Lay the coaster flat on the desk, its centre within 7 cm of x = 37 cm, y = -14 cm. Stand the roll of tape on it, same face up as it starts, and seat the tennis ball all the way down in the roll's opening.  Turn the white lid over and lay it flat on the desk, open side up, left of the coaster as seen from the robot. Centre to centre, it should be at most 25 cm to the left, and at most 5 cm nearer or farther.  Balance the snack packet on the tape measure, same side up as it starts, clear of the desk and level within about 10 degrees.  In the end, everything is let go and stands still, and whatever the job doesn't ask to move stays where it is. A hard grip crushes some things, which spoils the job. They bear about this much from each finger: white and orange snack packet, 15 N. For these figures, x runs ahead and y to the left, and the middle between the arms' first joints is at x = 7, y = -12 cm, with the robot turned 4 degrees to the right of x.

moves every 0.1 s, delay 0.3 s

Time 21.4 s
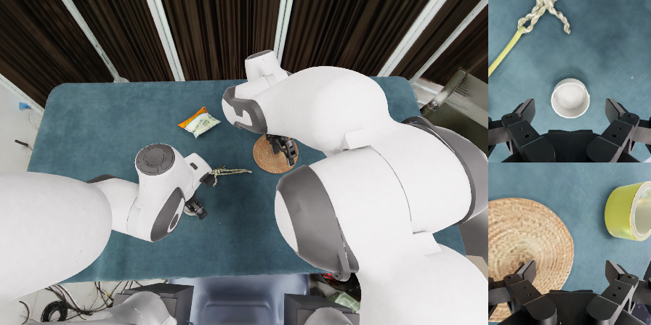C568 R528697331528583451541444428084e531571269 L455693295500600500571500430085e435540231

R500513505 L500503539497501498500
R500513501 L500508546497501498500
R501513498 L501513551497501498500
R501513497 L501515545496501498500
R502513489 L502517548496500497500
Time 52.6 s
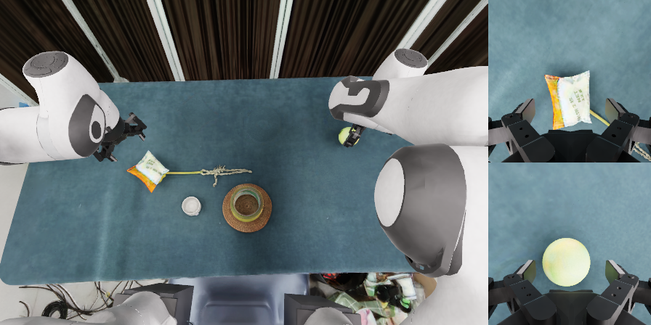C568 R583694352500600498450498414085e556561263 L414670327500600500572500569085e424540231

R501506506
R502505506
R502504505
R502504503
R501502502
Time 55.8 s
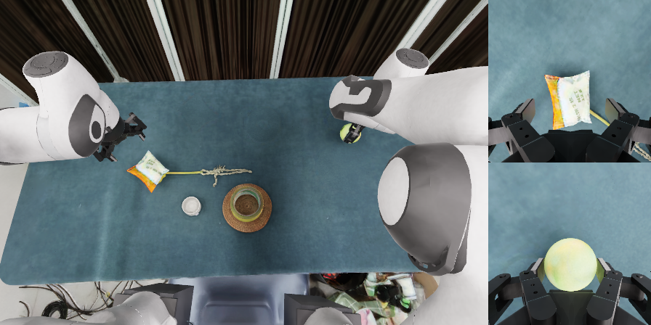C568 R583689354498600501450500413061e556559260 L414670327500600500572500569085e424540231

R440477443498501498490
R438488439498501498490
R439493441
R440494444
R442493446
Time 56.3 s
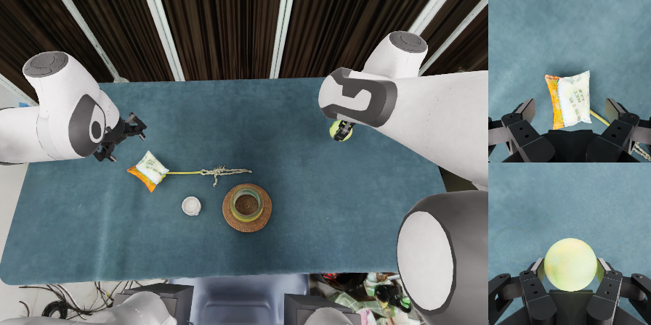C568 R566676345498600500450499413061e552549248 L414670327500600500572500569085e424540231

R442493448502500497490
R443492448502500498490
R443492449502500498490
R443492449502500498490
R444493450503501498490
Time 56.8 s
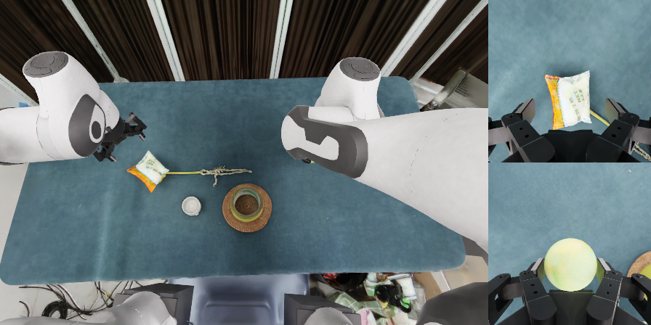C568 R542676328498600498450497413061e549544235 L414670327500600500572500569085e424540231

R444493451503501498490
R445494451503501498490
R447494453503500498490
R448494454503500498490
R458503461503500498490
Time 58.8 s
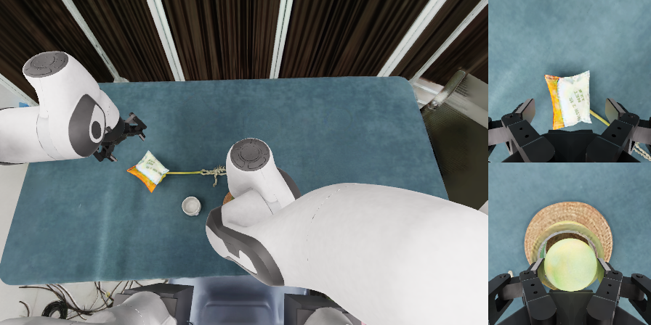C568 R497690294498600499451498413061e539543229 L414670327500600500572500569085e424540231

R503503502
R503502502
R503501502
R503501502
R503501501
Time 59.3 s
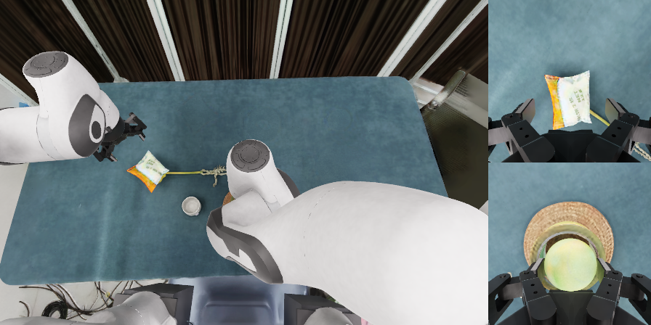C568 R497690294498600499450498413061e539543230 L414670327500600500572500569085e424540231

R502501500
R502501499
hold
hold
hold
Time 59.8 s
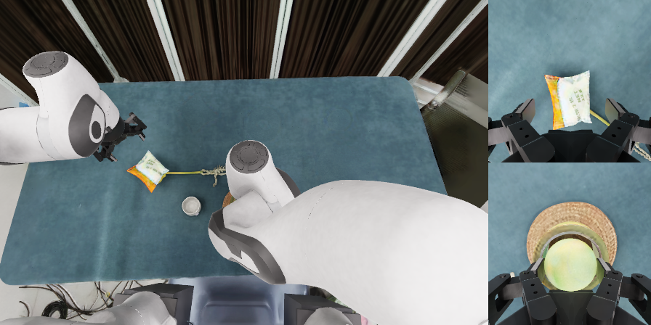C568 R497691295500600500450500413061e539543230 L414670327500600500572500569085e424540231

hold
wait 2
R500499500500500500524
R500499500500500500524
R500488500500500500524
R500478500500500500518
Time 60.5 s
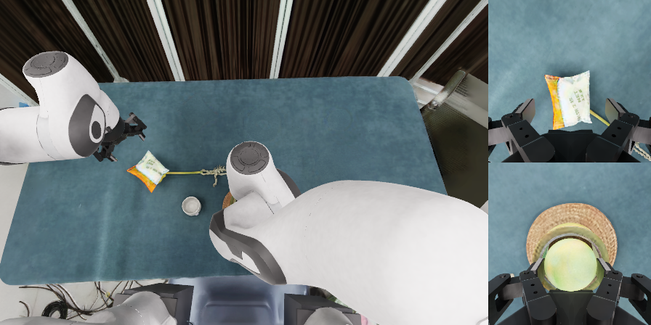C568 R497691295500600500450500413061e539543230 L414670327500600500572500569085e424540231

R506459500500500500506
R512443498
R530435497
R545434496
R547448493
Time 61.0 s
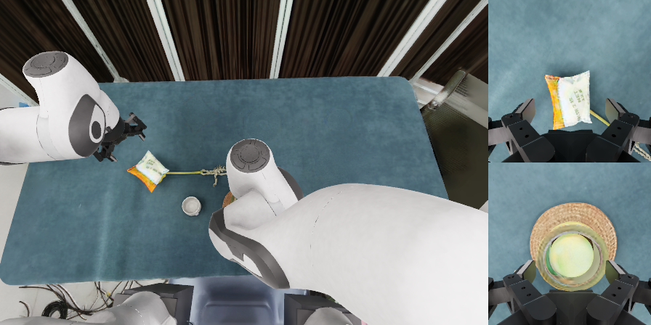C568 R498687296500600501450501414085e541542226 L414670327500600500572500569085e424540231

R540464490
R528478487497499502500
R517487487497498502500
R511490489497498502500
R509491491497498502500
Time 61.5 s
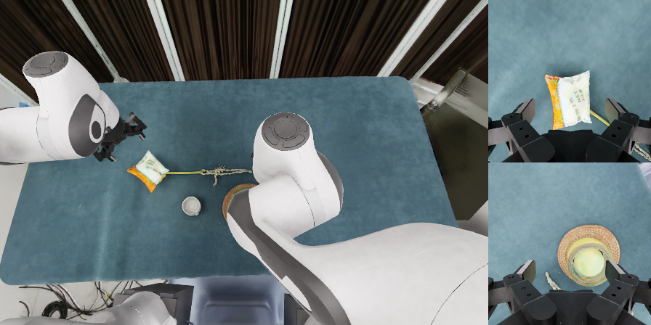C568 R514667297501600503448503414085e551538208 L414670327500600500572500569085e424540231

R508491492497498502500
R508490492497498502500
R508490492498498502500
R508489491498498502500
R506491491498498501500
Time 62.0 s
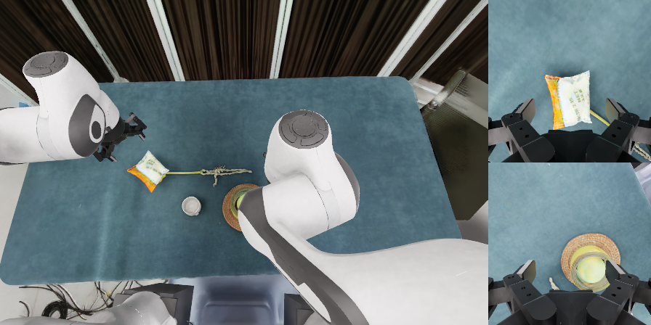C568 R518665297501600502448502414085e553539203 L414670327500600500572500569085e424540231

R504492491498498501500
R502494491498498501500
R501495492498498501500
R501495492497497501500
R501495492497497501500
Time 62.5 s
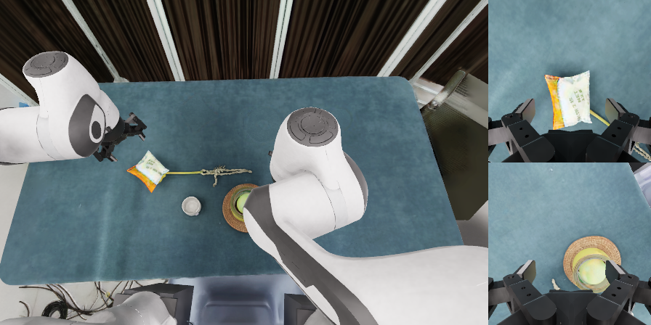C568 R520664297501600502448502415085e554539201 L414670327500600500572500569085e424540231

R500495494498498502500
R499495496
R498497497
R498500498
R498501498
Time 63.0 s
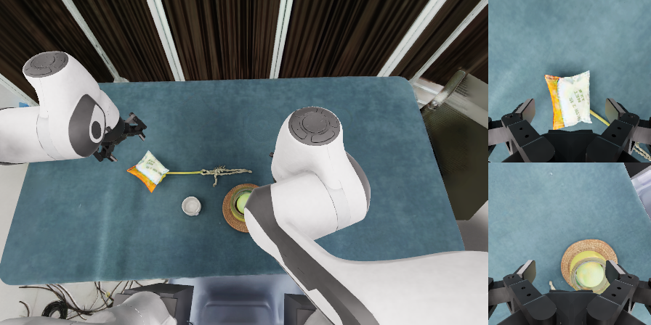C568 R520663295501600500450501413085e554539200 L414670327500600500572500569085e424540231

R498502499
R498502500
R499501501
R499501501
R499501501
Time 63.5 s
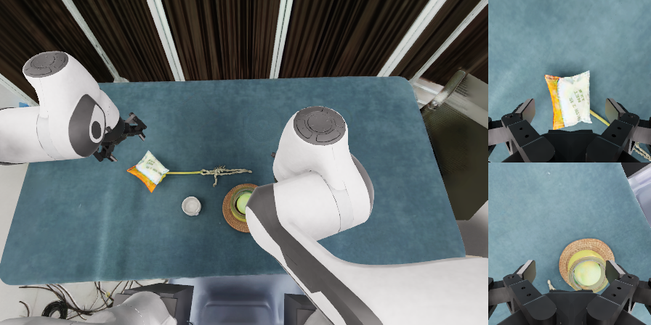C568 R520663295500600500450500413085e555539199 L414670327500600500572500569085e424540231

R499501501
R499501501
R499501501
R499501501
hold
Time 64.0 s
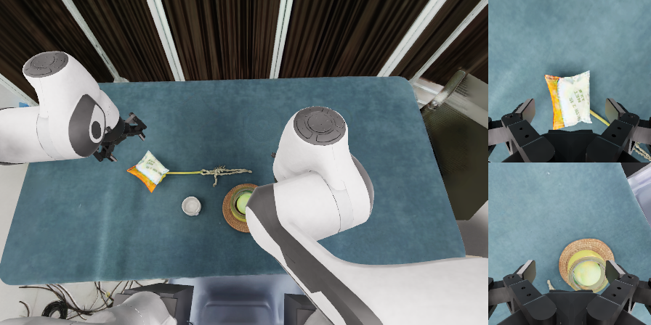C568 R520663294500600500450500413085e555539199 L414670327500600500572500569085e424540231

hold
hold
hold
hold
hold
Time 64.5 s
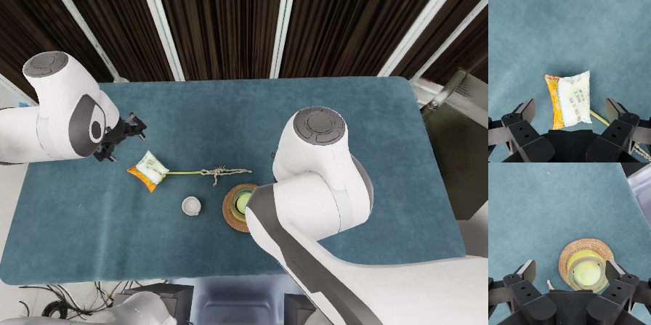C568 R520663294499600500450500413085e555539199 L414670327500600500572500569085e424540231

hold
hold
hold
hold
hold
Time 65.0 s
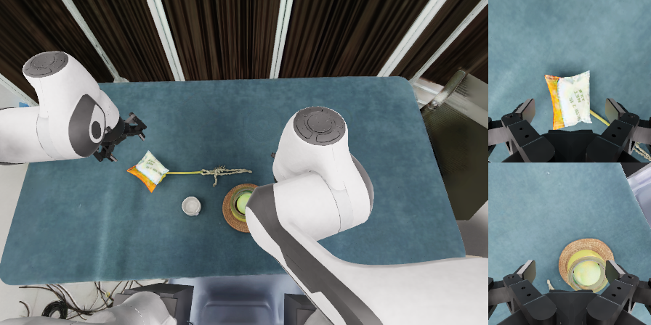C568 R520663294499600500450499413085e555539199 L414670327500600500572500569085e424540231

done
